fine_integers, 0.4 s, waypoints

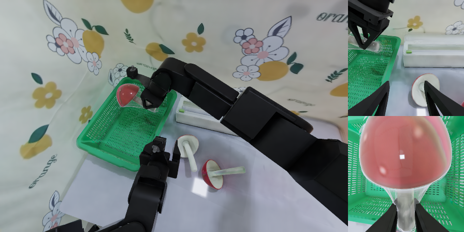R 535 122 157, -1 48 -88, 93 -33 -18, 23. L 388 48 167, 90 -22 -37, -24 -97 0, 51. Base. Camera 220 24 610, 51 1 -86, 0 -100 -1
53463,12183,15734,-22370,-15132,-3775,2280,38783,4814,16671,24740,-2989,16850,5096,0,0,0

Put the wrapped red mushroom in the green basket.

55546,16214,8650,-22370,-15132,-3775,0,38746,4789,16617,24701,-2869,16772,5186,0,0,13
